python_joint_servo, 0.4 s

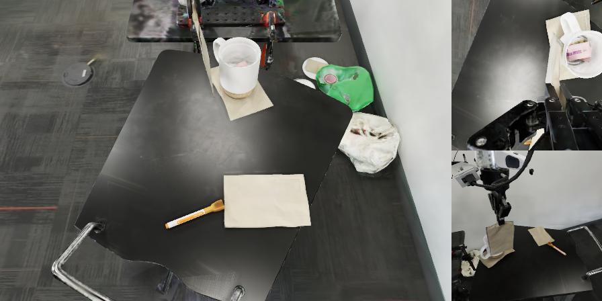R joints -12 -16 2 -144 0 126 -24, 414 -78 249, -5 -1 -100, -21 98 0, 9. Camera 831 -27 557, -46 0 -89, 1 100 -1
arm.servo_j([-0.216, -0.274, 0.036, -2.516, -0.008, 2.207, -0.411])
arm.gripper.move(0.009)

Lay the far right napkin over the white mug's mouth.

arm.servo_j([-0.208, -0.399, 0.028, -2.606, 0.016, 2.216, -0.435])
arm.gripper.move(0.000)
